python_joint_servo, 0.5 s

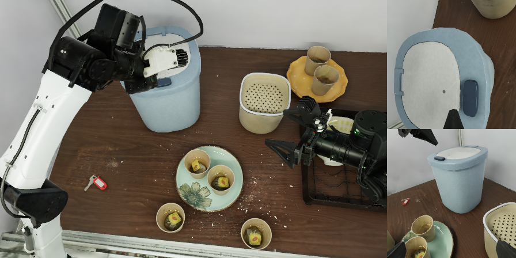R joints 27 76 47 12 -33 -1, 319 -134 251, 47 84 -25, 85 -51 -13, 94. L joints -29 118 139 -73 0 54, 440 155 306, 54 -30 -79, -84 -20 -50, 0. Camera -2 7 862, 46 8 -89, 4 -100 -7
right.servo_j([0.467, 1.319, 0.821, 0.206, -0.575, -0.018])
right.gripper.move(0.094)
left.servo_j([-0.514, 2.063, 2.434, -1.275, 0.004, 0.949])
left.gripper.move(0.000)

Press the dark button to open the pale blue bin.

right.servo_j([0.484, 1.223, 0.710, 0.169, -0.633, -0.126])
right.gripper.move(0.085)
left.servo_j([-0.520, 2.105, 2.274, -1.290, -0.010, 0.947])
